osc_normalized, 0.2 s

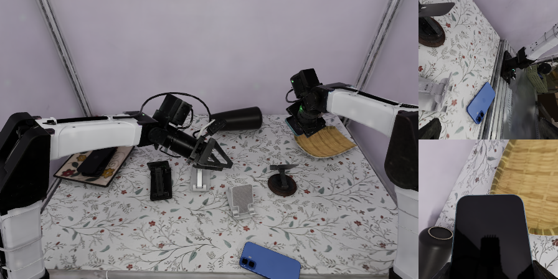R 518 -294 161, 63 -19 -75, -72 -52 -46, 72. L 278 -16 198, -23 -88 -42, -62 -20 76, 94. Camera -172 1 668, 76 3 -65, 3 -100 -1

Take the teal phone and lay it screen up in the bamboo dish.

[0.076, -0.136, -0.069, -0.111, 0.075, -0.054, 0.34, -0.072, -0.045, -0.030, 0.055, -0.103, -0.102, -1.00]
